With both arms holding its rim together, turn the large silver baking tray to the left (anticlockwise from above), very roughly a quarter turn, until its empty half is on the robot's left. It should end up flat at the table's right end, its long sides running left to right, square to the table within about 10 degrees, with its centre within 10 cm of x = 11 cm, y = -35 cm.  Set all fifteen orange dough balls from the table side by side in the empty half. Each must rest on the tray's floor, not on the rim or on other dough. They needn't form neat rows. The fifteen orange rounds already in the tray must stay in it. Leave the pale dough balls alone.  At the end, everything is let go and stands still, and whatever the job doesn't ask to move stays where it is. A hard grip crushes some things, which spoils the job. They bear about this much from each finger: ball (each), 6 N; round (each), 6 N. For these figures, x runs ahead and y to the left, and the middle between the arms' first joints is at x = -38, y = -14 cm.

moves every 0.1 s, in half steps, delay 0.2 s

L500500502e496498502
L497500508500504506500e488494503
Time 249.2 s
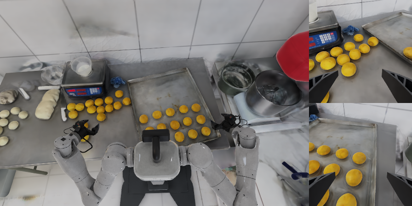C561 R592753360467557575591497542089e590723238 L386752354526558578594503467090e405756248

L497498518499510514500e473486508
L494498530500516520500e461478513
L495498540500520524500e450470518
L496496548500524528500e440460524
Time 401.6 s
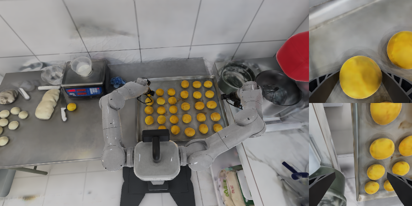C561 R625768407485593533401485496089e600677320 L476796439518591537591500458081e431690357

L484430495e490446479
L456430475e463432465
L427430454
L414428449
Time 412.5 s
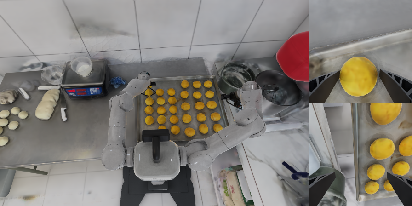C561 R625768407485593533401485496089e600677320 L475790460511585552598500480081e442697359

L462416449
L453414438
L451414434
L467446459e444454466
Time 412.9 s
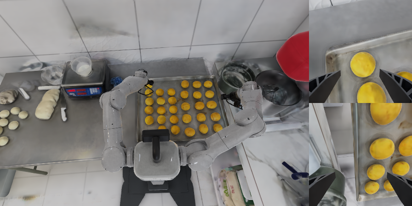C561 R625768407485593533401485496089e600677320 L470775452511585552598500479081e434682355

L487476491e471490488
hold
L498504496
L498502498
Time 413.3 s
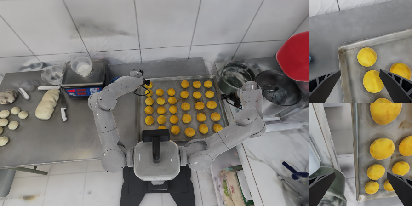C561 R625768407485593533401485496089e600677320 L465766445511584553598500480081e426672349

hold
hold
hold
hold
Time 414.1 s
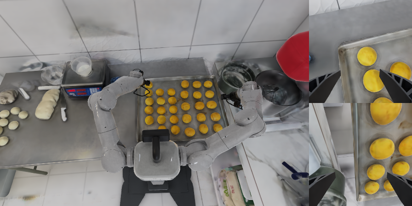C561 R625768407485593533401485496089e600677320 L465766445511585552598500480081e425672349

hold
hold
hold
hold
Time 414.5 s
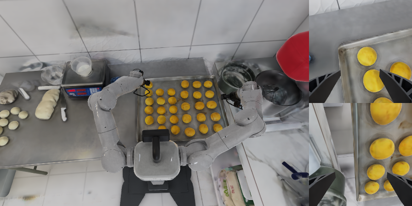C561 R625768407485593533401485496089e600677320 L465766445511585552598500480081e425672349

hold
hold
hold
hold
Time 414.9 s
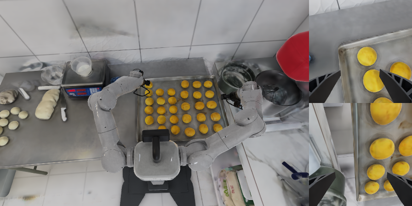C561 R625768407485593533401485496089e600677320 L465766445511585552598500480081e425672349

done
